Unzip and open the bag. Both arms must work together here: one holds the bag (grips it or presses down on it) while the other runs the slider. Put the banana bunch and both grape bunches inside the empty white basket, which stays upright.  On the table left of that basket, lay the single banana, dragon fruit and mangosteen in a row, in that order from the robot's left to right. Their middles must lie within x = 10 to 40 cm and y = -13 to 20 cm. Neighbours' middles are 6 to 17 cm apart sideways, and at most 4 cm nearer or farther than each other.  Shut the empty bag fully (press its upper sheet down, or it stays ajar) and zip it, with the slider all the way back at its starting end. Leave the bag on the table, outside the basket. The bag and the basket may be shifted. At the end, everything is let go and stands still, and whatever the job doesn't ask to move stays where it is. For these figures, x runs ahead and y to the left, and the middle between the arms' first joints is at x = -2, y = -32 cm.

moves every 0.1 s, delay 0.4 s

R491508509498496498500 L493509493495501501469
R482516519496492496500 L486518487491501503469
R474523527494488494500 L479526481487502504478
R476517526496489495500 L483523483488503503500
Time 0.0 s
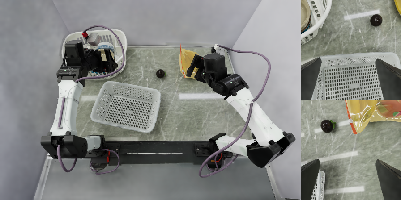C562 R556661370500554584596523485087 L449654379539549578592472472088

R475508528499488496500 L485525480487505503500
R473499530501487498500 L486525479487506503500
R469498536502485498500 L483527476486506503500
R473496532502487499500 L487521480489506502500
R472500531501487498500 L488522479488506502500
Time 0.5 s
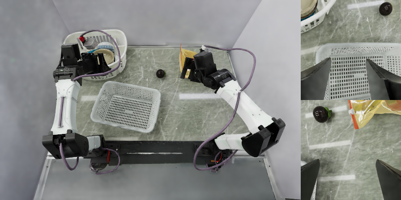C562 R551674375497565576599513492087 L442661375536560571593472477056

R472500532501487497500 L487523478487506502500
R468502536501485497500 L483527475485506503500
R474501530501488498500 L487522479488506502500
R474505529500487497500 L487523478488506502500
R473504530500486497500 L486524476487506502500
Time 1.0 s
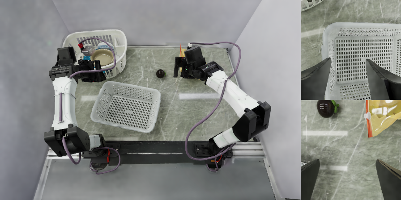C562 R542680384490571570599508506087 L435670368534572560594473480056

R470507534499485496500 L482529474484505502500
R476507525499487497500 L485525478486504502500
R478514520497487496500 L485526476486505503500
R479517518496486495500 L483526475486505503500
R476517523496485495500 L480528473484505503500
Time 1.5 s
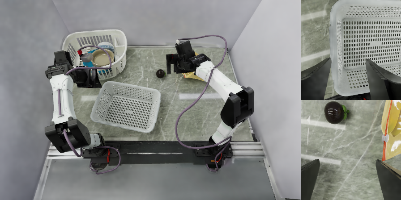C562 R533688396484575564598504520087 L428679362533582547594473481056

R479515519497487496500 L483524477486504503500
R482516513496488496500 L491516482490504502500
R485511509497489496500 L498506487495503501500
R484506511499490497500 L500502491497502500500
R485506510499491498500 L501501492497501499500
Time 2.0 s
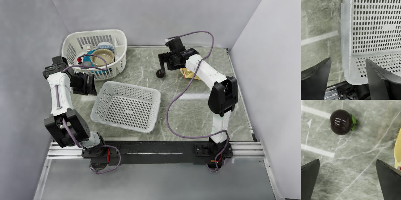C562 R526698405480581556594500534087 L420689355530590532595474483056

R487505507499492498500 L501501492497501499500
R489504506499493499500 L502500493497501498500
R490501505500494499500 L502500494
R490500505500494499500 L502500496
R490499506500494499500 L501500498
